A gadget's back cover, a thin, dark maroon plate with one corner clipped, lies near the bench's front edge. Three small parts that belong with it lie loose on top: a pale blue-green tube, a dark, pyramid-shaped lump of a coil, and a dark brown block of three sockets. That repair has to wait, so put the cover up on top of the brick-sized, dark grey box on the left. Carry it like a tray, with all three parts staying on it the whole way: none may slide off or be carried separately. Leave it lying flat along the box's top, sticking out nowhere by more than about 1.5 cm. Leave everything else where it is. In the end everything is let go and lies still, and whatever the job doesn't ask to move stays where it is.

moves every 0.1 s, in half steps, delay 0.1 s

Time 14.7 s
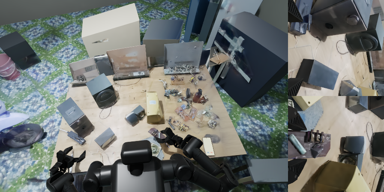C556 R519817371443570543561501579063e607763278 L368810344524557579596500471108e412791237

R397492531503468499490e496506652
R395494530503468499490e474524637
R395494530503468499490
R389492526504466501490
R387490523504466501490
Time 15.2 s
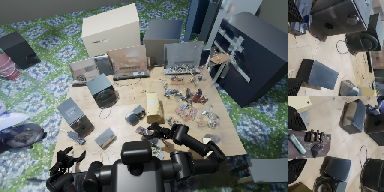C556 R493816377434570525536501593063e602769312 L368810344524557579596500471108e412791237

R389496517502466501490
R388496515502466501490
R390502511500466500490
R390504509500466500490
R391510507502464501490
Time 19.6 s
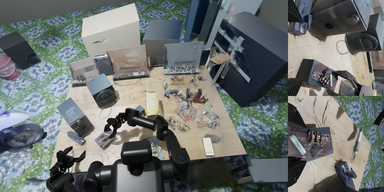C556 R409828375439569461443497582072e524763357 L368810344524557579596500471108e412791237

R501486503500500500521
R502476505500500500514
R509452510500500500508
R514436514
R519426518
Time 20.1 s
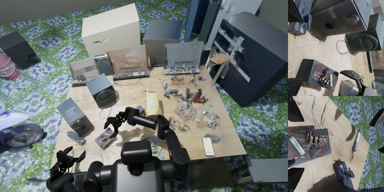C556 R411822375440569460444498583096e526761358 L368810344524557579596500471108e412791237

R521426518
R521438518
R519450518
R512470513
R505480508
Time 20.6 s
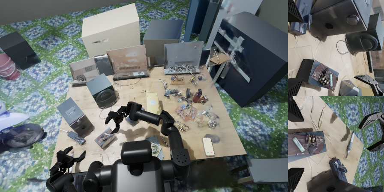C556 R416808379439569460444498582096e532755362 L368810344524557579596500471108e412791237

R501490503
R502494501
R502496501
hold
hold
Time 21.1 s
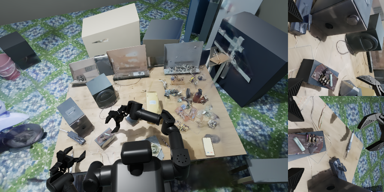C556 R416807379439569460443498582096e533755362 L368810344524557579596500471108e412791237

hold
hold
hold
hold
hold
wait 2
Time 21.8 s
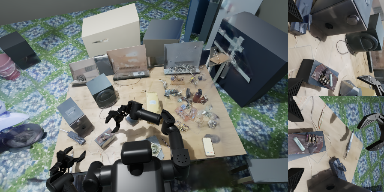C556 R416807379439569460443497582096e533754362 L368810344524557579596500471108e412791237

hold
hold
hold
hold
hold
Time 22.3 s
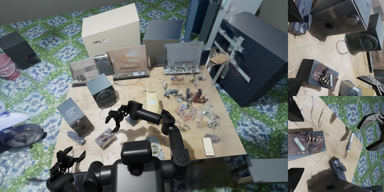C556 R416807379439569460443497582096e533754362 L368810344524557579596500471108e412791237

hold
hold
hold
hold
hold
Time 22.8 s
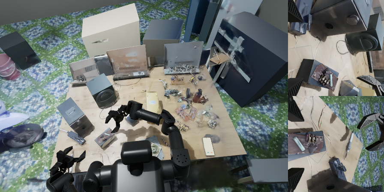C556 R416807379439569460443497582096e533754362 L368810344524557579596500471108e412791237

done
